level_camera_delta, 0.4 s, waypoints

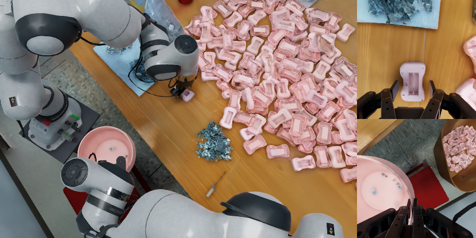R -253 1046 92, 0 100 3, 8 3 -100, 8. L 24 1103 464, 0 100 0, 67 0 74, 65. Camera 1125, 0 96 30, 100 0 0

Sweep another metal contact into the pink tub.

R529442507497497499492 L496467503500500500501
